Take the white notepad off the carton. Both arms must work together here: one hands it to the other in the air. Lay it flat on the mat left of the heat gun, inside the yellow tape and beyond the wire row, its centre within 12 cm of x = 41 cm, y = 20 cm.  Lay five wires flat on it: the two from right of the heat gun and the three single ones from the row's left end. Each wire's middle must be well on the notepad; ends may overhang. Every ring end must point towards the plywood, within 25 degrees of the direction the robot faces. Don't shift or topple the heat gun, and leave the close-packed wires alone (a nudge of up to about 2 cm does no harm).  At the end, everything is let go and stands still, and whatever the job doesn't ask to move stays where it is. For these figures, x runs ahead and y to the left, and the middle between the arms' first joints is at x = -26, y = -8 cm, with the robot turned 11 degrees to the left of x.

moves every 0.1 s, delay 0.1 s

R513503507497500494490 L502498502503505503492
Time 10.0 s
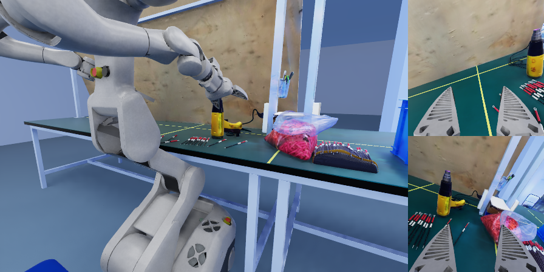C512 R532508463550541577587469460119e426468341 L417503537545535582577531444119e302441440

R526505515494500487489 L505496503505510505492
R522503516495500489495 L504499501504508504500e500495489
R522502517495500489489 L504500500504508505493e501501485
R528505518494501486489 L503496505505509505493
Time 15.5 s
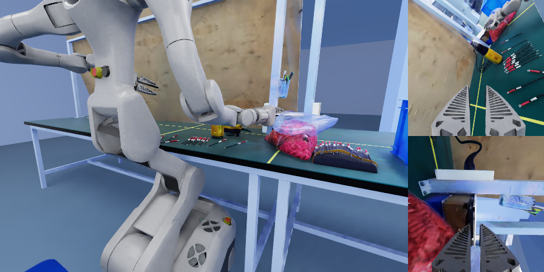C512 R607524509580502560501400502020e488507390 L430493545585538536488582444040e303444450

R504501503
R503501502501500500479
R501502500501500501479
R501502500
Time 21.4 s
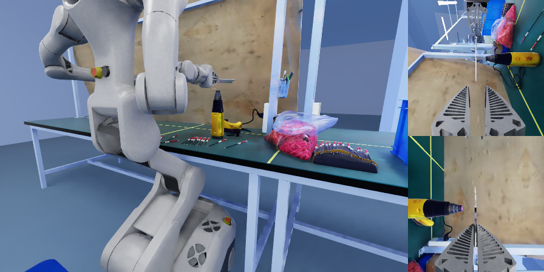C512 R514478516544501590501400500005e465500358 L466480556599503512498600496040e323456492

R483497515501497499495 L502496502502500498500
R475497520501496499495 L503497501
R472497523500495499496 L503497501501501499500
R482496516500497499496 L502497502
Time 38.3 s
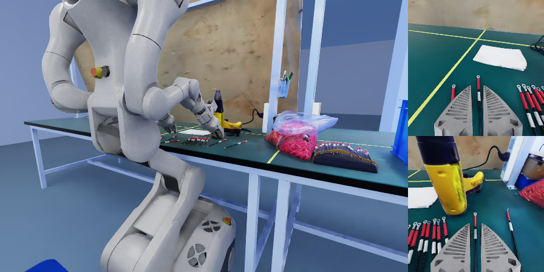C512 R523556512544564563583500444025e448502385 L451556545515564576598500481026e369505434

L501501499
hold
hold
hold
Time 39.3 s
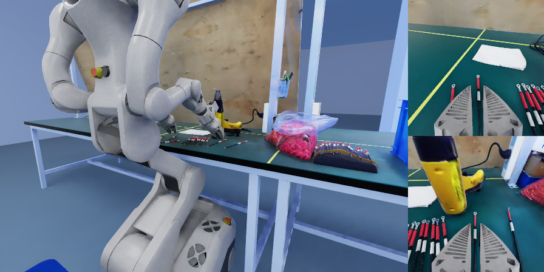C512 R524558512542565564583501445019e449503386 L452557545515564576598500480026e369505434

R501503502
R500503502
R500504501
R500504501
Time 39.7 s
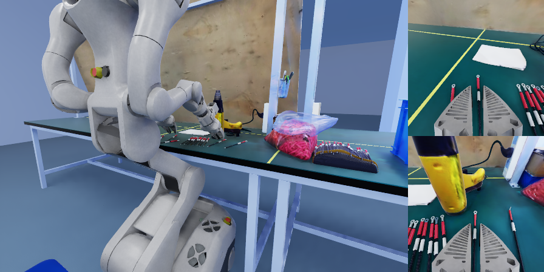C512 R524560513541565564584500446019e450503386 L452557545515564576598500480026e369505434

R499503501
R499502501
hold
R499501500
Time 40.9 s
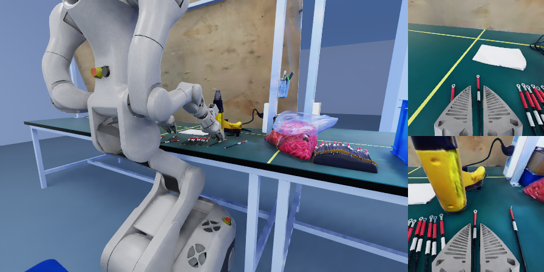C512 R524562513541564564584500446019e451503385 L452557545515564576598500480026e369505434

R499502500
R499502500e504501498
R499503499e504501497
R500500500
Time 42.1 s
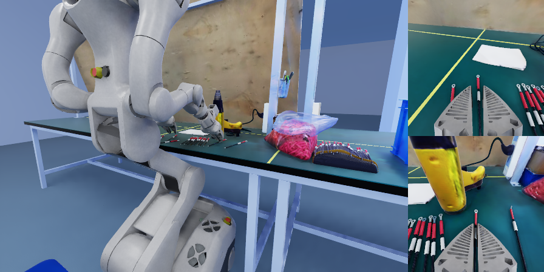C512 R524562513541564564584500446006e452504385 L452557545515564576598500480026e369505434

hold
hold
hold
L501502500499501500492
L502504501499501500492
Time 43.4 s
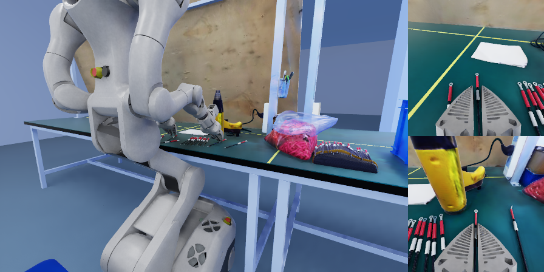C512 R524562513541564565584501446006e452504385 L452561545515565575598501480018e369506435

L501501501
L501501501
L501501501
L501501501
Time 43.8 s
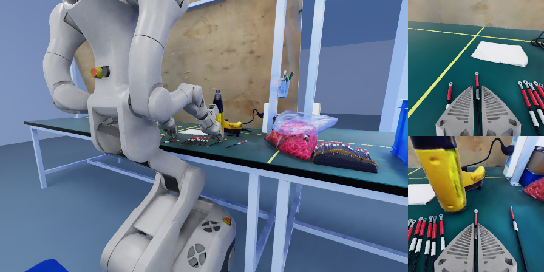C512 R524562513541564565584501446006e452504385 L452561545515565575598501480018e369506435

hold
L500501501
hold
L500501501
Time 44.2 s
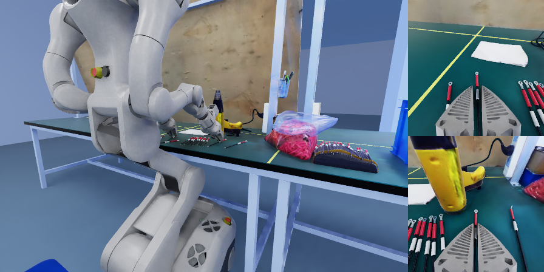C512 R524562513541564565584501446006e452504385 L452561546515565575598500480018e369506435

L501502500
L501502500
hold
L501501500
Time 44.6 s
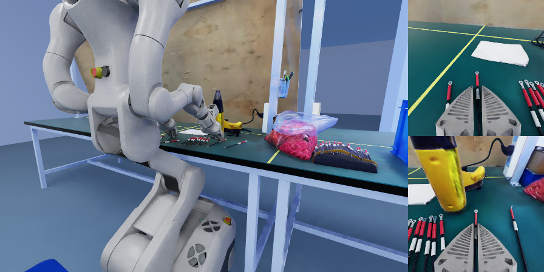C512 R524562513541564565584501446006e452504385 L452562546515565575598500480018e369506435

hold
L501501500
L501502500
L501502500
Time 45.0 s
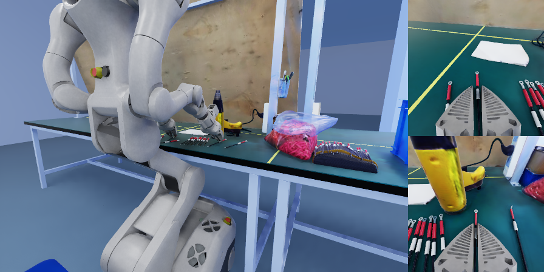C512 R524562513541564565584501446006e452504385 L452562546515564575598500480018e369506435

L500500500
hold
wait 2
L500501500500500500482
L500501500500500500482
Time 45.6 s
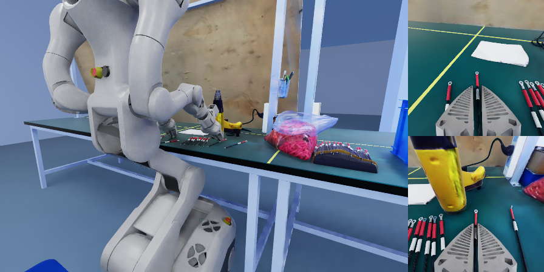C512 R524562513541564565584501446006e452504384 L453562546515564575598500480006e369506435

L500501500500500500494
L500501500500500500494
L500500500500500500494
hold
R499497498 L504488509
R498494497 L507476517
R498496497 L507479514
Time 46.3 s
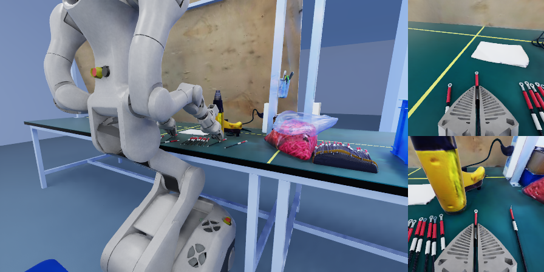C512 R524561513541564565584501446006e451504384 L453559549515565575598501479006e370506438

R497496497 L510488519500503499494
R497495497 L513494528500506500494
R497494497 L516492534501507500494
R496496498 L511494521501505500494
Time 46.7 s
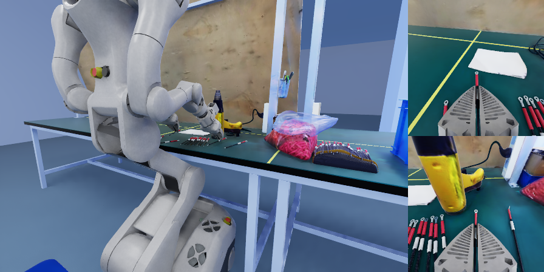C512 R524559511542564565584501445006e451503383 L458555559521565574596500473006e373507446

R496496498 L511496522501505500494
R495495498 L514499528500506500494
R495494498 L515497535500507500494
R496496499 L510496522500504500494
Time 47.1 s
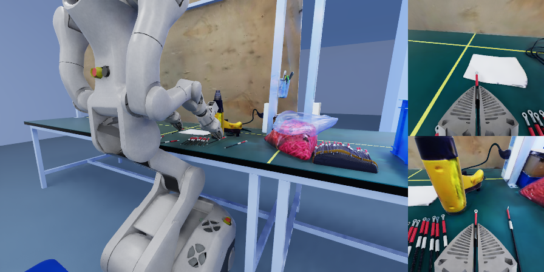C512 R523558510542564565584501445006e450503382 L462555567526564572594500467006e374507455

R496497498 L509496523501504501494
R494496497 L514499528500506500494
R494495496499499500494 L514497536501507500494
R496496497 L510496526501505501494
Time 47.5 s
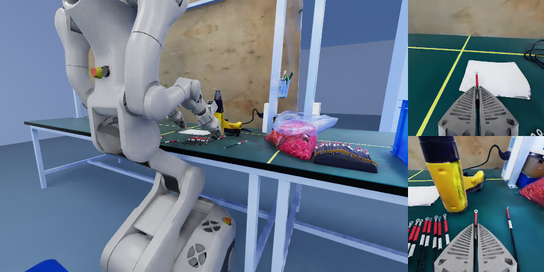C512 R522556509541564565584501446006e450503381 L468555579532564569591499458006e375505469

R494495497500498500494 L510499526501504501494
R490494495500497500494 L515504529500505500494
R488495494 L515503533501505500494
R485496493499497500494 L514508529
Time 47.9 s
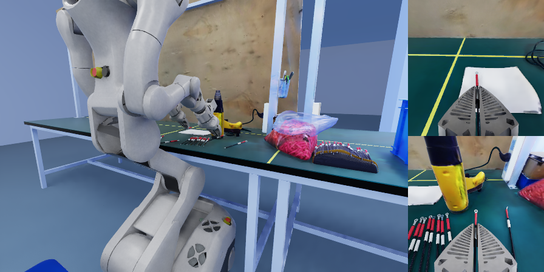C512 R520554507540564566585501448006e450502378 L473556590536565567588500452006e377502480

R484496491499495500494 L513514526
R484496494499495500494 L507508516
R483497497500496500494 L502499507
R478497504500494500494 L501498502500500500514
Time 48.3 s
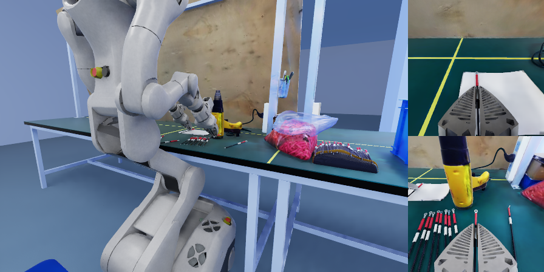C512 R515553505537564567588500452006e450502375 L476560596537564567588500452006e379499486

R475497510500493500494 L501499501500500500506
R476497516500494500494 L500499501500500500508
R478497520500494500494
R480498525500494499494 L498495497
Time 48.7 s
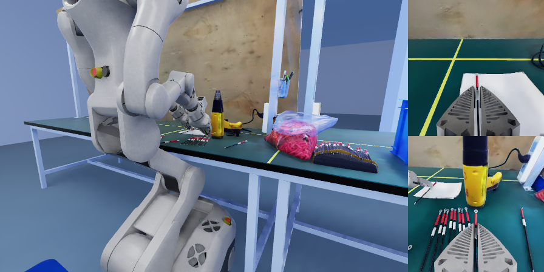C512 R504552510529565570592501461006e451502375 L476560596537564567588500452014e379499486

R480499530500495499494 L497489494
R480499531500495499494 L496488491
R489497520500497499494 L497494493
R493497522 L494495490
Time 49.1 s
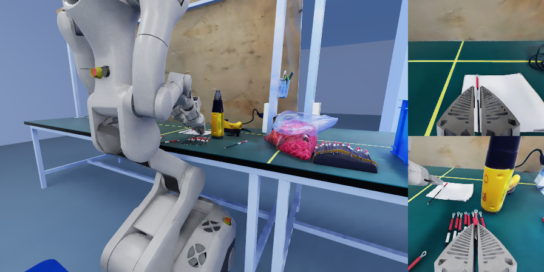C512 R497553520525565572594501466006e453504382 L475555595537564567587501452015e378500485

R490499530500498500494 L491492486500498500500
R487498536 L489492482
R492497524 L494497486
R497496511e502500510 L497501494e498501496
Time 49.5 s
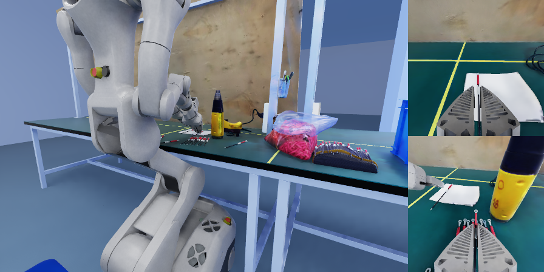C512 R493553530523565573595501468006e453504391 L472552590536564568588501453015e376501480

R498497517 L490502486499497500500
R496498516e504500515 L490501487499497500500e495505487
R495496524 L488504479499497500500
R496497518e504500515 L490502486e494505485
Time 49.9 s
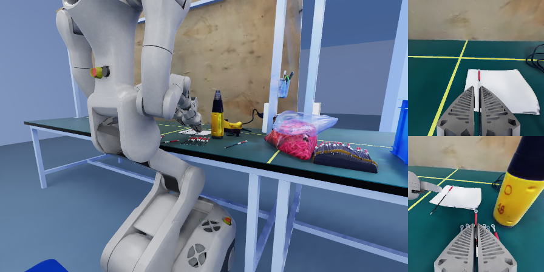C512 R493553535524565572595501468006e454504396 L468552586534564569590500456015e375503476

R496495510e507501507 L496504491e497502492
R497496517500501499494 L490502486500497500500
R497498518 L489502485
R496495523 L485504479499497500500
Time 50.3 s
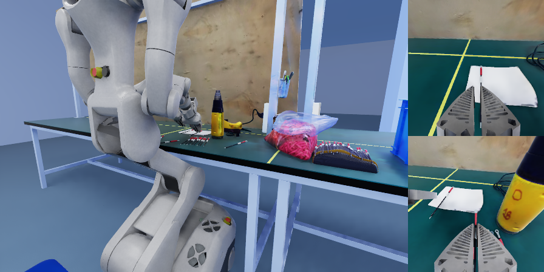C512 R492554541524565572594501467006e456504401 L465552581532564570591501459015e373505471

R499496515e507500512 L488501487e494503484
R500495519501502499494 L485503481500496500500
R499497524 L479503475500495500500
R497496520 L485504478499496500500
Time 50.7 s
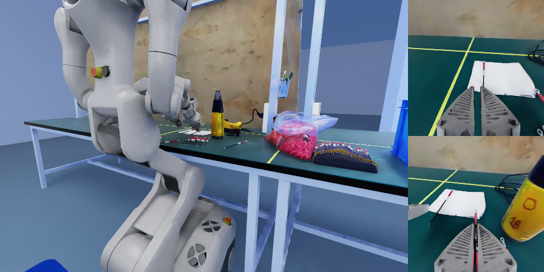C512 R492554548526565571594500466006e456503407 L459552574528564572593500463015e371506463

R499495520501501500494 L484503479500496500505
R499496523 L480501474500495500505
R500495526501502499494e508494523 L476503469499494500500
R503495518e510497516 L485503479500496500500
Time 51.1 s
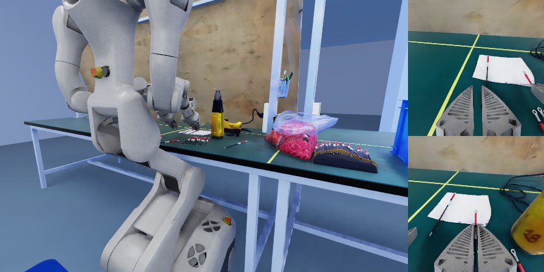C512 R491554557527565571593501463006e457501416 L451553563523564573595500470019e367507450

R500495518 L485503479500496500500
R500497521500501499494 L479502475500495500500
R498496525501502500494 L476503470500494500500
R498494517 L484503480500496500500
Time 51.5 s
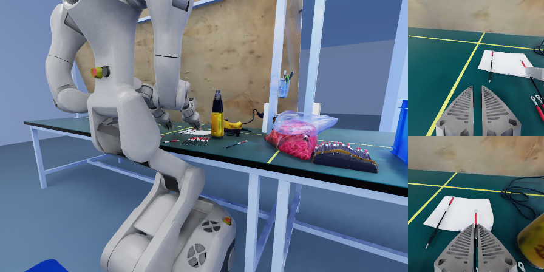C512 R491554564528565570593501462006e459499422 L443553554518564575597501476019e362505440

R501495515e510496514 L484506480499497500500
R502497519500502499494e513494518 L479506476500496500500
R503496522 L477509471500496500500
R502496520 L481512476
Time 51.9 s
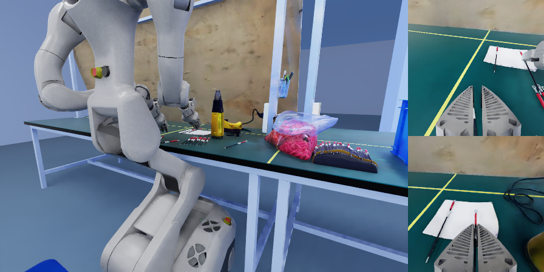C512 R491554569530565570592501460006e461496428 L438555547516564575598500480019e358503432

R499496517501501500494 L485515481e489490479
R500501518 L492509490e496494486
R503504518500502500494e510491518 L497505494
R505503517e512491517
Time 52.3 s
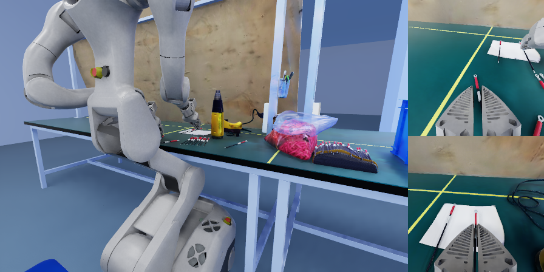C512 R491557576530566569591502458006e462492435 L433559541515564575598500481019e354500424

R508500515501501498494
R504500512
R499500510
R500499508501501499494
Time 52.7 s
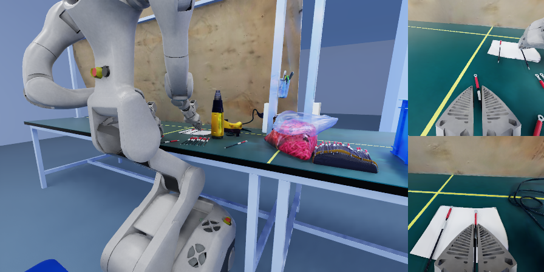C512 R494558580532565569590501457006e465490439 L433559541515564575598500481019e354500424

R500499507e509497506
R501499506e511498506
R509498506
R504500505
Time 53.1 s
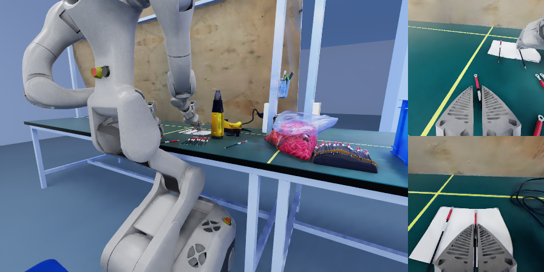C512 R495559582534565568590501456006e467488441 L433559541514564575598500481019e354500424

R500500505
R498498505
R497497504
R497497503
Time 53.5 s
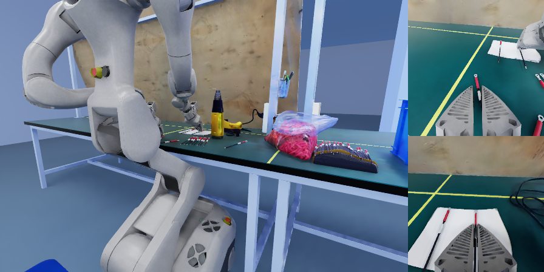C512 R495560583534565568590501455006e467487442 L433559541514564575598500481019e354500424

R497497502
R497497502
R497497502
R498497502
R499498501
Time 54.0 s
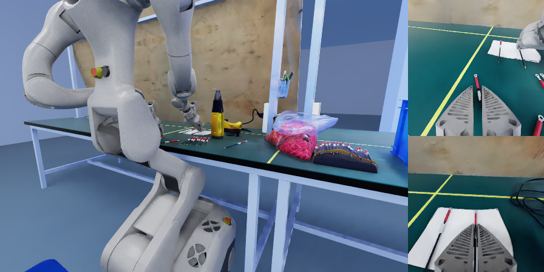C512 R495560583533565569590501456006e467487442 L433559541514564575598500481019e354500424

hold
hold
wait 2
L502501500500498500500
L504502500
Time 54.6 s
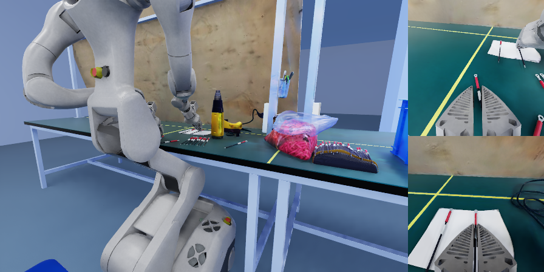C512 R494559583533564569590501456006e467487442 L433560540514564576598500482019e354500424

L505501501500497500500
L502502502
L502504501
L500505501
